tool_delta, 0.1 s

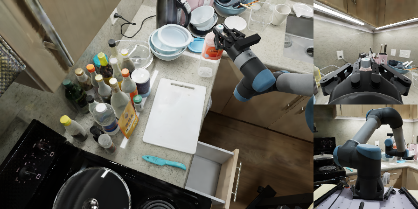R 255 592 660, -43 -3 90, 90 0 43, 30. Camera 901, -1 88 47, 100 1 0

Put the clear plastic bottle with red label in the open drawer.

R526513475500500500470
